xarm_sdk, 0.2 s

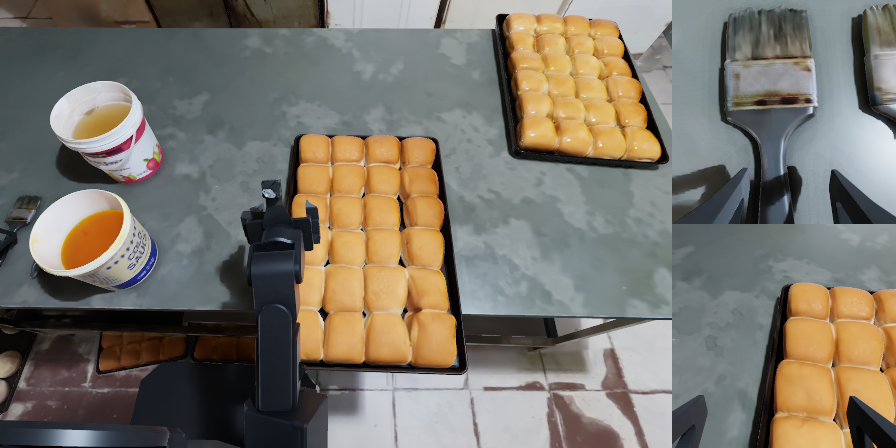R 392 -282 200, 88 7 -46, 9 -100 1, 79. L 401 397 34, 56 -6 -82, -10 -100 1, 44. Camera 78 -391 754, 45 2 -89, 3 -100 -1
right.set_servo_cartesian([392.1, -282.1, 200.4, 178.6, -62.4, 6.4])
right.set_gripper_position(669)
left.set_servo_cartesian([400.9, 397.5, 34.2, 179.4, -34.6, -5.3])
left.set_gripper_position(374)

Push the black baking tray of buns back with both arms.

right.set_servo_cartesian([373.5, -306.9, 202.6, 175.3, -60.5, 9.7])
right.set_gripper_position(677)
left.set_servo_cartesian([414.1, 386.1, 75.8, 180.8, -35.4, -10.5])
left.set_gripper_position(385)
